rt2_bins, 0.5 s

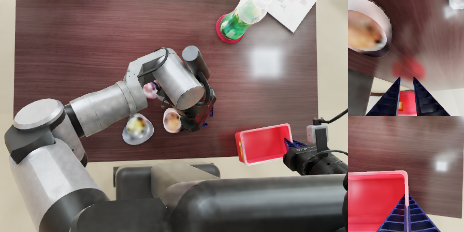R 119 -259 71, 51 8 -85, 15 -99 -1, 5. L 181 -40 32, -25 -46 -85, 87 -50 2, 27. Camera 143 212 865, 6 -18 -98, -2 -98 18

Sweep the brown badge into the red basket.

0 122 124 127 128 127 124 255 126 127 120 128 131 134 189
